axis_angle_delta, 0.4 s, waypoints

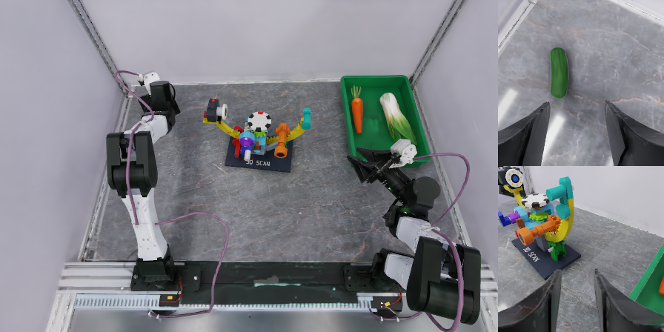R 295 -234 202, 75 64 15, 65 -76 0, 33. L 564 386 72, 74 43 -51, 50 -87 -1, 57. Camera -149 24 948, 48 4 -88, 1 -100 -4

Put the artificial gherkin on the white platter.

right position: 0.0 0.0 0.0; rotation: -0.80 0.54 -0.28 0.1; gripper: 3.3
left position: -0.6 2.2 -1.4; rotation: 0.00 -0.52 0.86 1.9; gripper: 5.8
